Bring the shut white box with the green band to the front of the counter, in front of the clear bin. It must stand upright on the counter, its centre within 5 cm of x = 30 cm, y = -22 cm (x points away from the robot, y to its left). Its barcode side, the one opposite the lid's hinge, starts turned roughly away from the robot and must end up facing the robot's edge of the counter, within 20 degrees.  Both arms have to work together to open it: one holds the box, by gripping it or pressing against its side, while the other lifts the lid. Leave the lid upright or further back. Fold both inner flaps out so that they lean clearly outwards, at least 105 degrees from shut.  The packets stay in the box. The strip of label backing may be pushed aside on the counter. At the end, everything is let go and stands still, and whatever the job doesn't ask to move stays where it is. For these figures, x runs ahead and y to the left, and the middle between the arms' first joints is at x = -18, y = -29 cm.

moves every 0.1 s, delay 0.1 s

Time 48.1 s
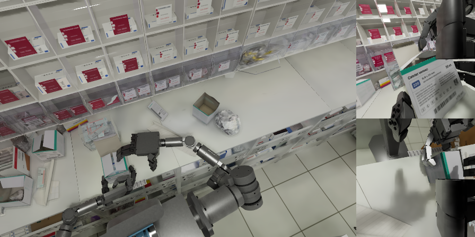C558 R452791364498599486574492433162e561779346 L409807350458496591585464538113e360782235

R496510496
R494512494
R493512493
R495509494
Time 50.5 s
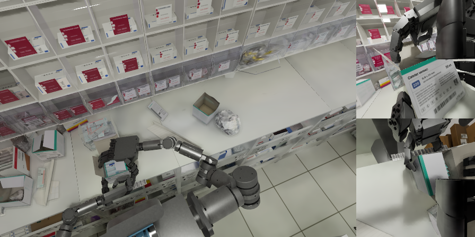C558 R427790358510599487573484434162e541766352 L409807350458496591585464538113e360782235

R496500499
R499500499
R502489501500500495478
R505478503500500491478
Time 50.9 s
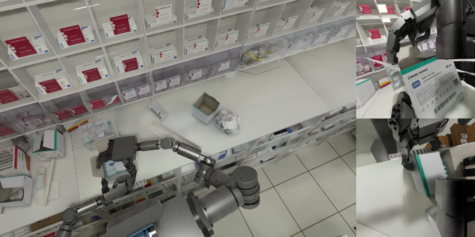C558 R427789357513598485572480434148e539763353 L409807350458496591585464538113e360782235

R506484506502500492473
R506495503502500493480
R506505501501500496493
R506510501
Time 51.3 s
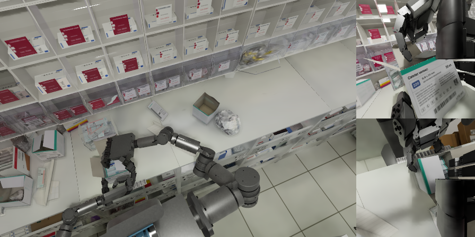C558 R429785358522597487570475433121e538755358 L409807350458496591585464538113e360782235

R507512500500501499500
R507512499
R510507502
R513502504
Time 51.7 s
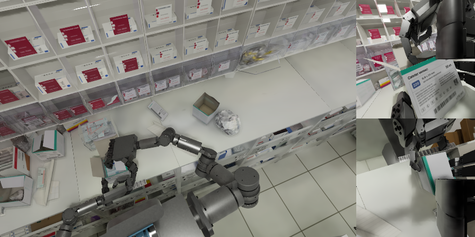C558 R433789358523596487569474433121e541757359 L409807350458496591585464538113e360782235

R511501505
R511494504
R512485504
R518483508
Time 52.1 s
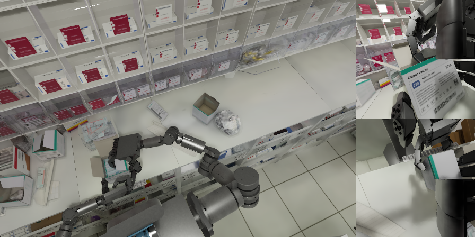C558 R438787360523596486569473433121e546758361 L409807350458496591585464538113e360782235

R524484511
R521490510
R515496508
R513497506e506505500
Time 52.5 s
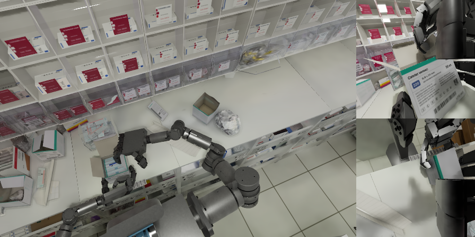C558 R446782364523596487569474433121e552757364 L409807350458496591585464538113e360782235

R511497505e504505499
R511499504
R512501505
R513502505
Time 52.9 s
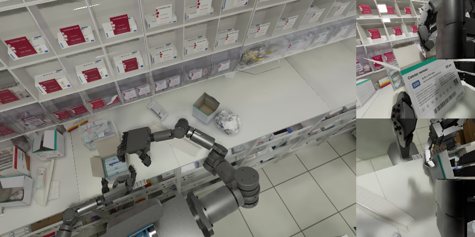C558 R451781366523596487569474433121e555759364 L409807350458496591585464538113e360782235

R509501503
R504500502
R501498501
R503483502e495493503
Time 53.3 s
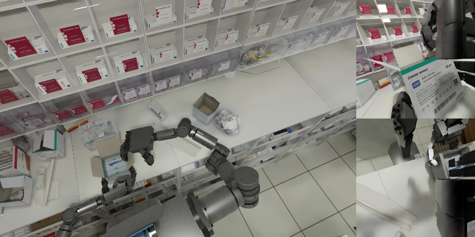C558 R453782366523596487569474433121e557759365 L409807350458496591585464538113e360782235

R505468503e494485508
R515463505500500505519
R527466507500499510519
R532468508500500511507
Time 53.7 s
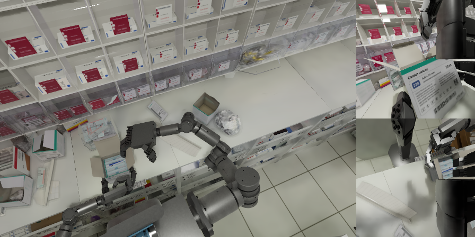C558 R460767368516598487572479433140e561757367 L409807350458496591585464538113e360782235

R531468507500501511500
R518482504500500506500
R505497502
hold
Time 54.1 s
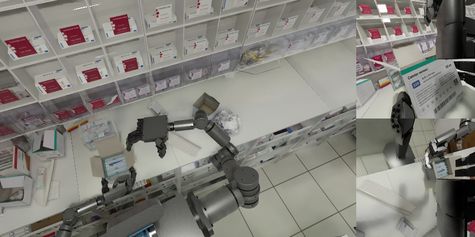C558 R468759370507599487573486433140e569760366 L409807350458496591585464538113e360782235

hold
hold
L500501499499500500540
L500501499499500500540
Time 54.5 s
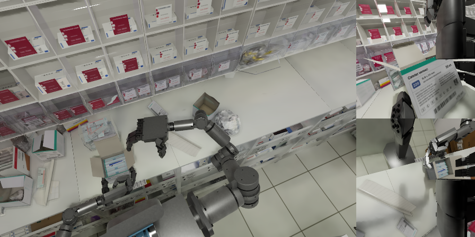C558 R468759370507599487573486433140e569760366 L409808350458497591585464538135e360782235

L500500500500500500515
hold
hold
hold
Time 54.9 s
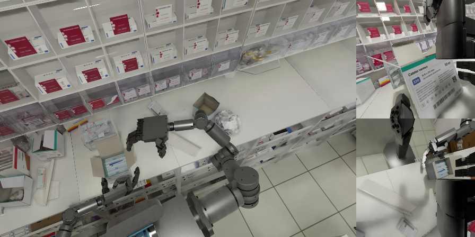C558 R468759370507599486573486433140e569760366 L409808350458497591585464538151e358782233

L507488482500500500512
L514476463500500500512
L514475461494501498500
L509477468488502495500
L507474472488503495500
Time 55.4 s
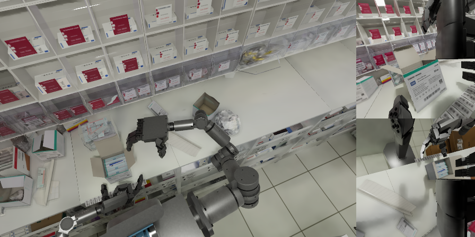C558 R468759370507599486573486433141e569760366 L414799335459509591584465542163e351779229

L507474472487502495500
L507475471487502495500
L506475472487502495500e487487508
L503485485493502497500e495495504
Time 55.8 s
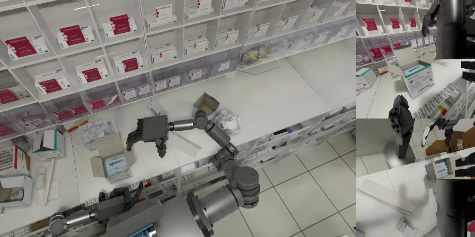C558 R468759370507599486573486433141e569760366 L417789321463532587582468547163e344773231

L500494499
hold
hold
hold
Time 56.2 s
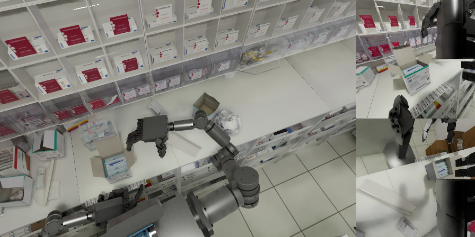C558 R468759370507599486573486433141e569760366 L417787321464532588582467546163e343772232

hold
hold
hold
hold
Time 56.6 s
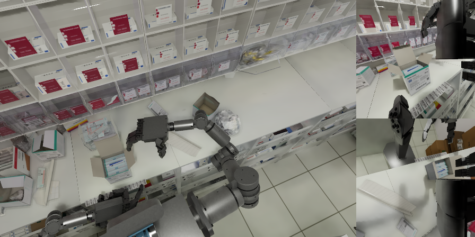C558 R468759370507599486573486433141e569760366 L417787321464532588582467546163e343772232

hold
hold
hold
hold
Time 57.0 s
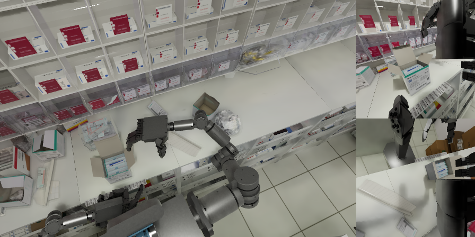C558 R468759370507599486573486433141e569760366 L417787321464532588582467546163e343772232

hold
hold
hold
hold
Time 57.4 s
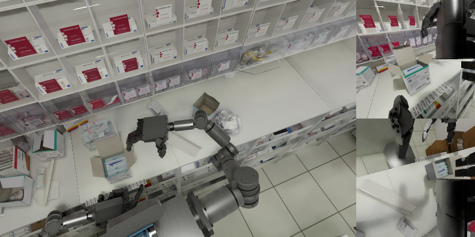C558 R468759370507599486573486433141e569760366 L417787321464532588582467546163e343772232

done
